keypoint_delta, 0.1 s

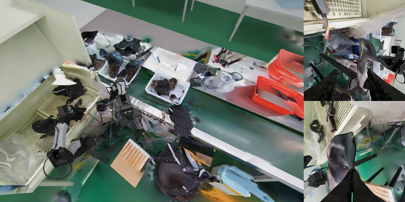R -371 1120 677, -70 69 -20, 60 72 35, 3. L -559 1082 530, 32 68 66, 43 -72 54, 50. Camera 1315, 0 86 51, 100 0 0

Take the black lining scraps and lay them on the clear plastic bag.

R497514492487474487477471484 L511505506504475509518480524
